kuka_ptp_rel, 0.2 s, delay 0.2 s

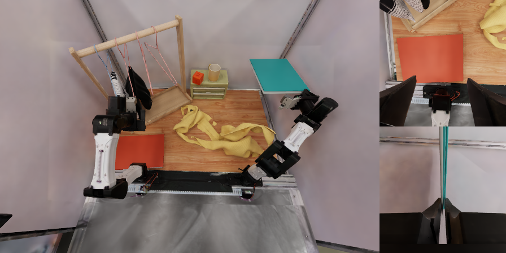R joints -47 80 69 2 -49 -96, 370 -558 380, 99 2 -10, 10 0 100, 7. L joints 0 58 85 -80 0 0, 190 304 300, 60 1 -80, 0 -100 0, 87. Camera -195 11 954, 51 2 -86, 3 -100 -1

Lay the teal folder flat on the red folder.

R: PTP_REL {A1 -0.04, A2 0.02, A3 0.00, A4 0.00, A5 -0.08, A6 -0.01}
R: GRIP(0.0)
L: GRIP(87.6)
